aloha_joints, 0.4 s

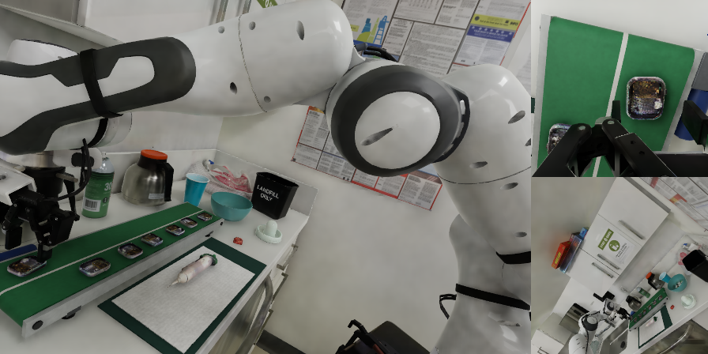R joints 54 53 -18 -68 15 119 85, 566 511 85, 0 0 -100, 78 63 0, 60. Camera 35 532 432, 69 -69 -23, -63 -72 29
[0.939, 0.934, -0.312, -1.188, 0.268, 2.086, 1.481, 0.68]

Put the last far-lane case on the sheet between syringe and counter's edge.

[0.941, 0.928, -0.313, -1.201, 0.268, 2.091, 1.483, 0.68]
